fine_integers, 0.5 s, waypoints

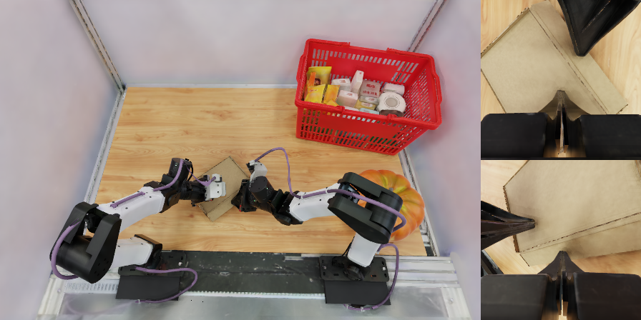R 206 60 37, 49 66 -57, 32 -75 -58, 0. L 222 126 49, 23 -75 -62, -96 -9 -25, 0. Camera -164 17 952, 50 3 -87, 3 -100 -2
20598,6043,3730,-22903,-1663,-7788,0,22189,12579,4903,17584,-18046,10786,0

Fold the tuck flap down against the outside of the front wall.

20429,6240,3331,-22950,-1731,-7727,0,21731,12715,4204,17743,-18035,10383,0
